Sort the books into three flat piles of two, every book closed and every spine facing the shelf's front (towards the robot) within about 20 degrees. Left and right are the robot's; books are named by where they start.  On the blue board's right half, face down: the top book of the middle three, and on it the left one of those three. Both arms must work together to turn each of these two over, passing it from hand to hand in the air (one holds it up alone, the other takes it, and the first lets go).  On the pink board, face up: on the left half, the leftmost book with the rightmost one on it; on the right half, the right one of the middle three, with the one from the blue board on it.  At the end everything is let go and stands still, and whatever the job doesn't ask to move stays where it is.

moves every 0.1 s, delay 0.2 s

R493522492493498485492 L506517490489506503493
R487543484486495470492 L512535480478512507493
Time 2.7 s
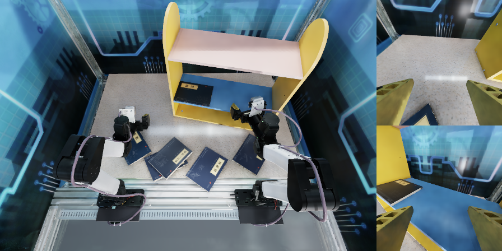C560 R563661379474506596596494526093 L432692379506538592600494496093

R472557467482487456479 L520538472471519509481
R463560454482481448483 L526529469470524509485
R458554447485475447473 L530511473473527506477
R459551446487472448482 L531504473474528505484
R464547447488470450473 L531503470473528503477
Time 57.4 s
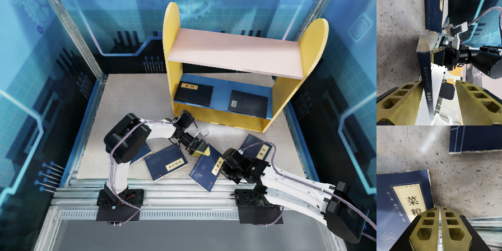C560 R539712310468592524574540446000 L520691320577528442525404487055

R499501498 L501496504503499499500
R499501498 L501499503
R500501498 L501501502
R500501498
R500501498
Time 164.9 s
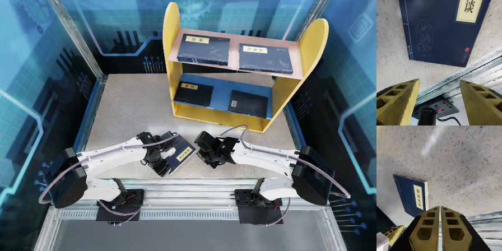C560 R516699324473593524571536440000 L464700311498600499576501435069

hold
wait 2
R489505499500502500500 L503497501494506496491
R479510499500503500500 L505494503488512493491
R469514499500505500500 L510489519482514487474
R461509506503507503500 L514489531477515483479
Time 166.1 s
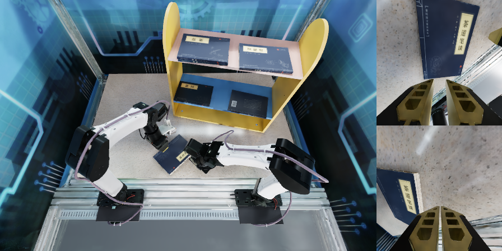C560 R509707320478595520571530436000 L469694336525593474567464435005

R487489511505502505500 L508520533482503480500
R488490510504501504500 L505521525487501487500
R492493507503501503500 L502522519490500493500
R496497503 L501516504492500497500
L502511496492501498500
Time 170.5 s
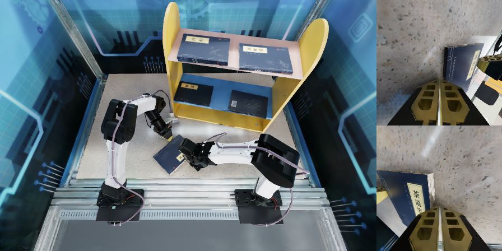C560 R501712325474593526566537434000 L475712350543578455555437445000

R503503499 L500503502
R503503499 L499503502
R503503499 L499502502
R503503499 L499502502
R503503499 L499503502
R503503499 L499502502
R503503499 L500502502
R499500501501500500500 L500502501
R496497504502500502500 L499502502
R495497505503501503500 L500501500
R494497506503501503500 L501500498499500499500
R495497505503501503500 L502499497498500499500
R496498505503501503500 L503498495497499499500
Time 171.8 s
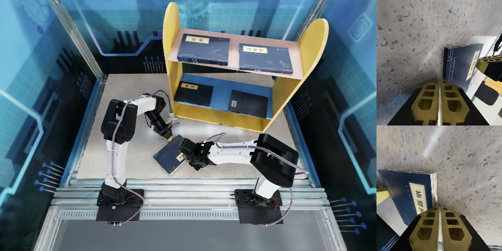C560 R500712326473592528565538434000 L475712350544578455555437445000

R497497505503501502500 L503497493496499499500
R497498504502501502500 L503496492495499498500
R497497504502501502500 L503496492495500498500
R497498504502501502500 L503496492495500498500
R497497504502500502500 L503496492495499498500
R497498504502500502500 L503496492495499498500
R497498504502500502500 L503496492495499498500
R497498504502501502500 L503496492496499498500
R497497504502501502500 L503496492495499498500
R497497504502500502500 L503496492496499498500
R497498504502500502500 L503496492495499498500
R497498504502500502500 L503496492496499498500
R497498504502501502500 L503496492495499498500
R497497504502501502500 L503496492495499498500
R497497504502500502500 L503496492496499498500
R497498504502500502500 L506488486492499498500
R497498504502500502500 L509481479489499497500
R497498504502501502500 L510479479489499496500
R497498504502501502500 L510476479488499496500
R497498504502501502500 L510473479488498496500
R497497504502500502500 L511470478488498496500
R497498504502500502500 L512467479488497495500
R497497504502500502500 L513464479488496494500
R497497504502501502500 L514461479487495494500
R497497504502501502500 L514459480487493493500
R497497504502500502500 L514456479486492492500
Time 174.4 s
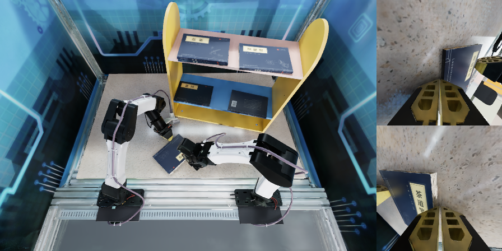C560 R499712327473592528565539434000 L475711350544577455556437446000

R497497504502500502500 L515454479486492491500
R497497504502500502500 L515452479487491490500
R497498504502501502500 L515450479487491489500
R497498504502501502500 L516448479487490488500
R497498504502500502500 L515448478487491488500
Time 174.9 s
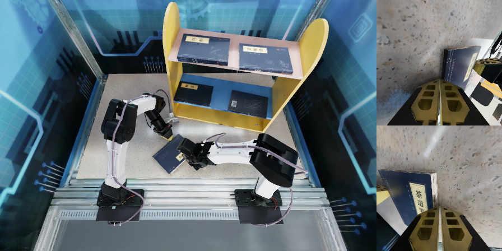C560 R499712327473592528565539434000 L475710351546577455558436450000

R497498504502500502500 L515450477487491488514
R497498504502500502500 L515451476487491488506
R497498504502500502500 L515452475486491487505
R497497504502500502500 L517452474486492486500
R497497504502500502500 L515454475486492485506
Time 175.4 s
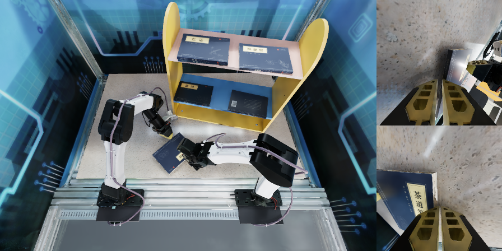C560 R499712327473592528565539434000 L476706351551574457559433455003

R497497504502500502500 L515455475486492485505
R497497504502500502500 L516456476486492485506
R497498504502500502500 L516457476486492485500
R497498504502500502500 L517458476486492485506
R497497504502500502500 L517459476487492485505
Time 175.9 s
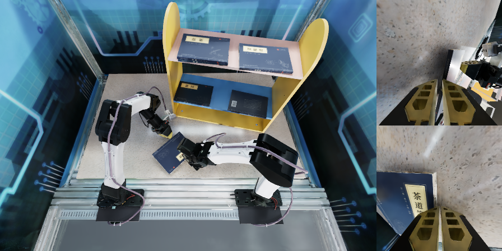C560 R499712327473592528565539434000 L476704351559569458557428461010

R497497504502500502500 L518459475487493485507
R497497504502500502500 L518460475487494484505
R497498504502500502500 L519461474487494483506
R496497504503500502500 L519462474487495482500
R496497504503500502500 L519464473487495481507
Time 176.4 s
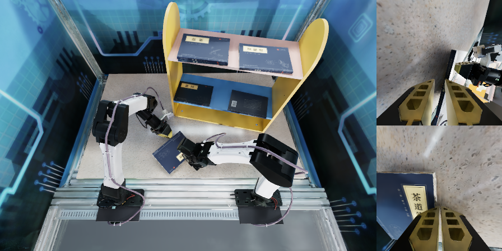C560 R499712327473592528565539434000 L476701350566563460554423467018

R496498504503500502500 L518466473487496481505
R496497505503501502500 L517469473488497482508
R497498505503500502500 L515472472489499483506
R496498505503500502500 L513473472490500484508
R496497505503500502500 L511475472490502485505
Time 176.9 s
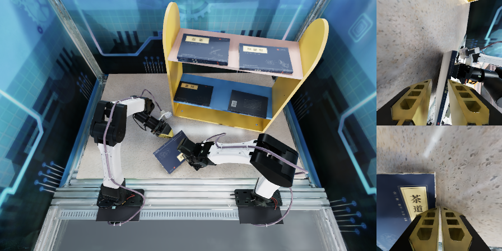C560 R499712327473592528564539434000 L479696348580546462541411478030

R497498504502500502500 L508479473489502488507
R498498504 L507483476488502490505
R498499503 L503486481488501494508
R498499502 L501487485490501498505
R499499501501499501500 L500485488493501499509
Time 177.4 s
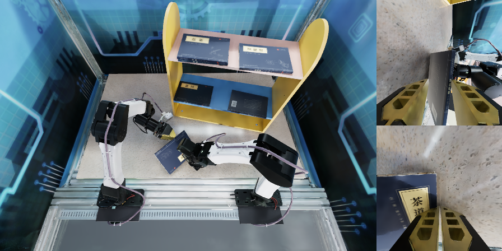C560 R499712327473592528564539434000 L482692345587530460526405483042

L500484490495501499506
L499485491496501500509
L498486494496500500506
L498486494496500500500
L498486494496499500500
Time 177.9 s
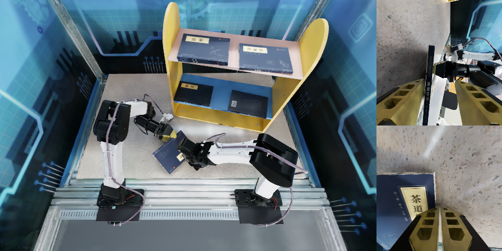C560 R499712327473592528564539434000 L483692343586529459525404485056

L498486494496499500500
L498486494496499500500
L498487495496500500500
L499488496
L499489498
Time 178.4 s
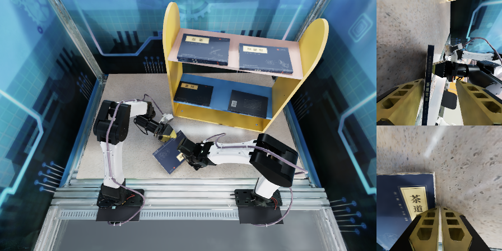C560 R499712327472592529564540434000 L483692342586528458525404487056

L500491500
L500493502
R502500499 L501496502
R502500499 L501498503
R502500499 L501500503
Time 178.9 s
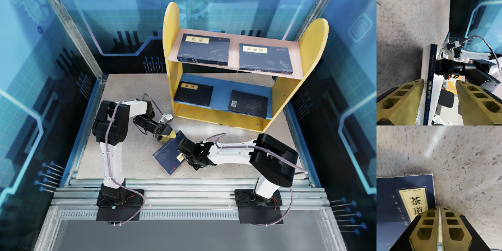C560 R499712327472592529564540435000 L482689341586528457526404490056

R502500499 L501500503
R502500499 L501500503
R502500499 L501500503
R502500499 L501500503
R502500499
hold
R502500499
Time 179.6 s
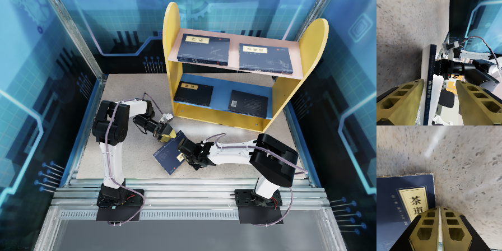C560 R499712327472591529564541435000 L483689342586528457526404489056

R502500499
R501500500 L503506499503503502493
R500500501 L505512498504507505493
R499500502 L507517496506510508490
R497499503 L507523494506513511493
R497499503 L505529492505514514489
R497499503 L503533492505514516493
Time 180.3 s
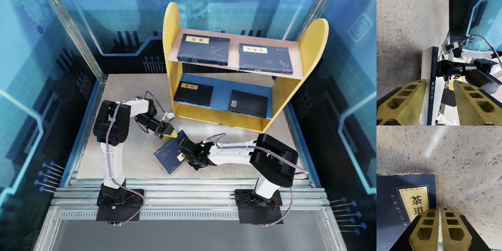C560 R499712327472591529564541435000 L485689342583532454526405481044

R497499503 L500533493502511514495
R497499503 L498531493500508512500
R500496500 L495527495498505510475
R503492497 L495523496498503509475
R506485492 L496521496497503508476
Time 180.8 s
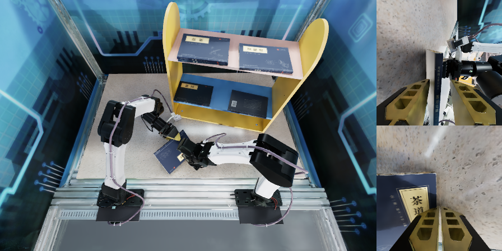C560 R499712327472591529564541435000 L487692340574542448531409471024

R507479490 L498516494494501506485
R507472489 L499499492489499504491
R506469489501501503500 L498485493490498503493
R505475491501501503500 L495469499493499502493
R502483493 L493458503496499501493
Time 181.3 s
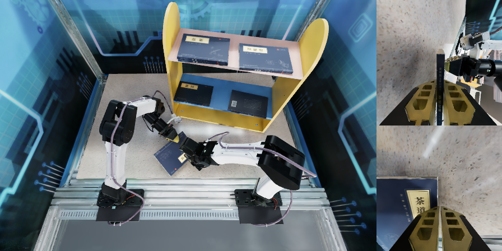C560 R503707325474592528565538435000 L486696341570547446535412469008

R493465516521509513514 L490467515503489509493
R485441539541517525509 L485481525509479518493
R488420542554522532515 L476481530516468523493
R489405541559525538507 L470481535521462526493
R494406529555526536516 L466480538524456526493
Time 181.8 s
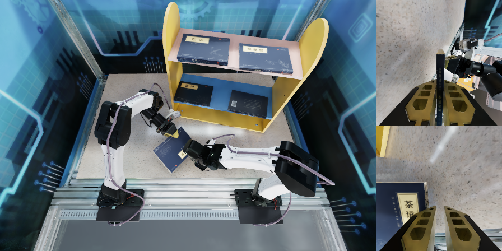C560 R505698329469580551557558442012 L484685343571554456548416475008

R500410519550527535512 L464479543525451526493
R503417512543526532517 L463477544526444521493
R507422506537525530512 L462473545528439517493
R508432504530525528512 L464468543529437508493
R508443501524524525506 L466461544532436501493
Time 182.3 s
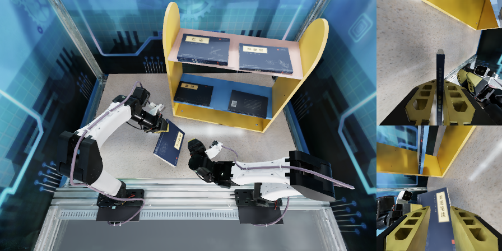C560 R504675335470529591525594479038 L472676346561579506579439495008

R505455502518521521500 L467455544535436491493
R502461504514518519500 L466448545538436485493
R496470504509512515500 L467438544543438476493
R489477503505506512500 L468429543547439470493
R491481501503502510500 L475426538548445463493
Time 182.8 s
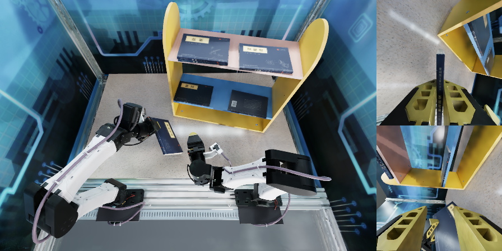C560 R504665338489504599511599497044 L464671348541571558571436529008

R494485499502500509500 L480423532548449459493
R496488497502500508500 L489426525545456458493
R496488497502500508500 L494429518543462457493
R496488497501500507500 L497434514539467459493
R496489497501499507500 L498442511534469461493
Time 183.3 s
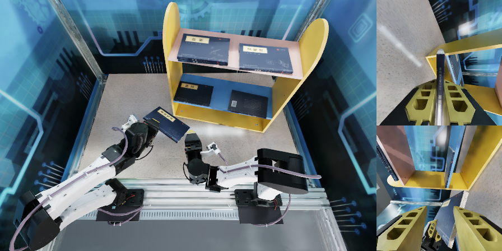C560 R503663339491502600508600499044 L467664352525536590537411525008

R496489498501499507500 L499449509530472463493
R498491498501499506500 L499454507528473464493
R498493498501499505500 L497465506523476469493
R498495498500499503500 L497474504519478473493
R498497498 L496483503513483481493
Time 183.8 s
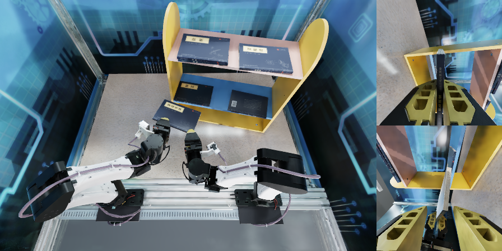C560 R502661339491501600503600500044 L478662355516512598516402510008

R499499499 L497490502509487487493
L491483503508489488493
L487475503509489486493
L484469504510489485493
L484468504510489485493
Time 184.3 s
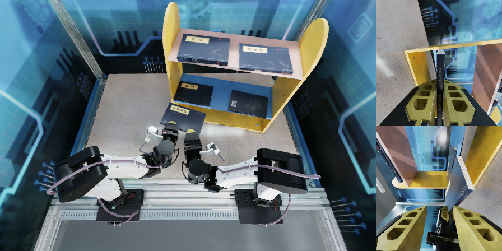C560 R502661338490500600501600500044 L483669354513511599516402509008

L484469504510489485493
L484470504509489485493
L485472503509489486493
L487475502508491488493
L490478502507493489493
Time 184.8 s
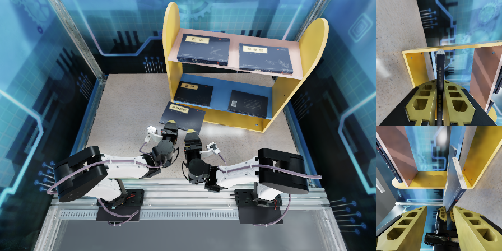C560 R502661338490501600502600499044 L482666355510508599512401507008

L494483501505495491493
L497487501504498494493
L500491500503499496493
L501495500
L502498500
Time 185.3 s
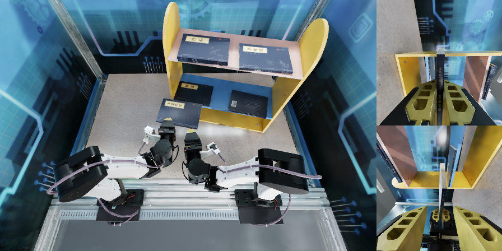C560 R502661338490501600502600499044 L479661355503501600503400501008

hold
L502502500
L502502500
L502502500
L502502500
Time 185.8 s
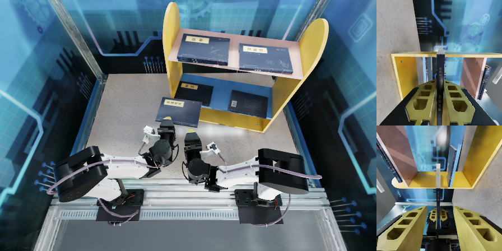C560 R502661338490501600502600499044 L479660355503500600501400500008

L502502500
L501503500
L501503500
L501503500
R496498506501499499500 L501503500
R491496513502497498500 L501503500
R489496522502497498500 L501503500
R488496530501497500500 L500503500
R489498531501498500500 L500503500
R489502528500498499500 L500502500
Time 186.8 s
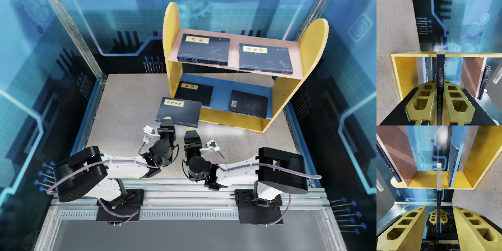C560 R501659343490500600502600500044 L479660355503500600502400500008

R491505522500499498500 L501502500
R492505519500500498500 L501502500
R493506513
R494506509
R494505506499500498460
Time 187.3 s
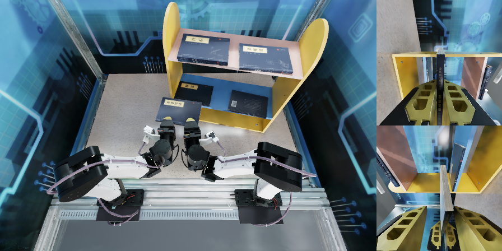C560 R501658351491499600501600501044 L479660355503501600502400501008

R494505505499500498460
R494505505500500499476
R494503504500500499492 L500504500499501503493
R494502504500500499492 L499504500499501503493
R495502503500499499492 L500504499499501503493
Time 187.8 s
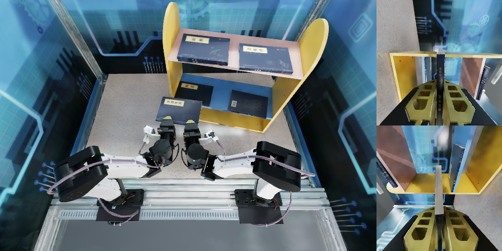C560 R501659351492500600501600500008 L479660356502500600500400500008

R496502502 L502504498499502503493
R497501501 L502503497499502502493
R497501501 L503503497499502502493
R498501501 L503503497
R498501501 L503503497
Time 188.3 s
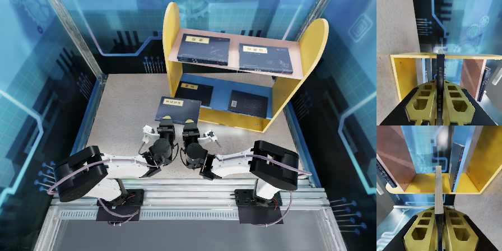C560 R500660352492500600501600500008 L478660356501500600500400500008

R498500501 L503503497
R498500501 L503503497
R498500501 L503503497
R498500501 L503503497
R498500501 L503503497
R498500501 L503502497
R498500501 L503503497
R498500501 L503503497
R498500501 L503502497
R498500501 L503502497
R498500501 L503503497
R498500501 L503502497
R498500501 L503503497499502502538
R498500501 L503502497499502502538
L502501498500501501526
R503497499 L495499501
R504496499501502502492 L493498502501498497500
R504496499501502503492 L494498502501498497500
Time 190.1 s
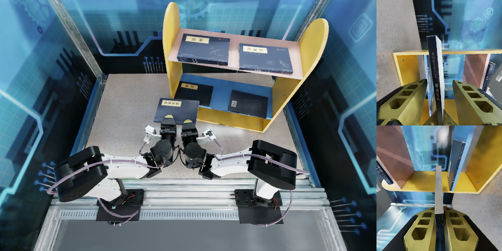C560 R499661352490501599505600500008 L481661355505502600505400501044

R504496499501502503492 L495497501501498497500
R504496499501502503492 L496495501501498496500
R503496499501501503492 L494495488501498496500
R503496499501501503492 L491495474501498496500
R503497499 L488497464501498497500
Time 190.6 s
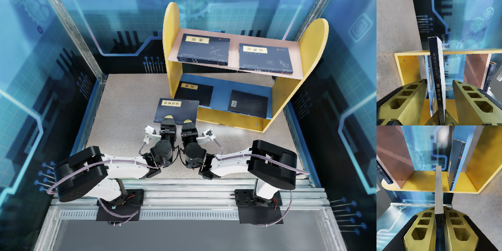C560 R499661352490501599505600500008 L480661355505502600505400502044

R503498499 L486498461500497498500
R509491494503501481492 L474500470500495500500
R515484488507500459492 L463502477499494501500
R524475482510500444492 L474516492494505512507
R529468479513500438492 L491530503488517523507
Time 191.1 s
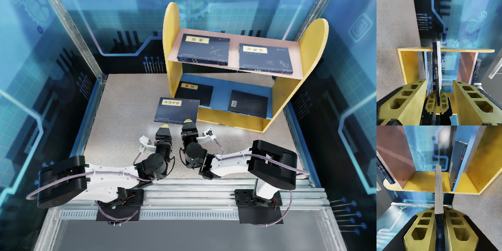C560 R500659352490499600517599502008 L475659341509499600499400499044

R528467479514501438492 L495532512484522524514
R526469481514502437492 L492533515481524521510
R524473485513505436492 L487523512482522514515
R523474487512506436492 L486514510483520509511
R522477491511509436492 L489503507484519505516
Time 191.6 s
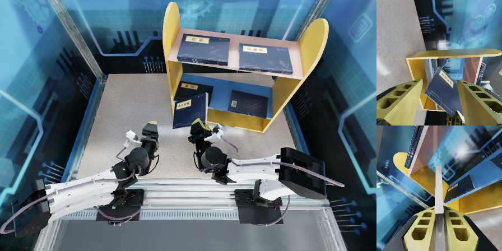C560 R512645345489491599576563514008 L462661347519511598512401508065

R522481494510510435492 L489493505486518501510
R521488497507512435492 L489488503487518500515
R523493500504514435492 L488486501488518499510
R524499503501516436492 L487483500489517498508
R526505506498518437492 L487479499491516497500
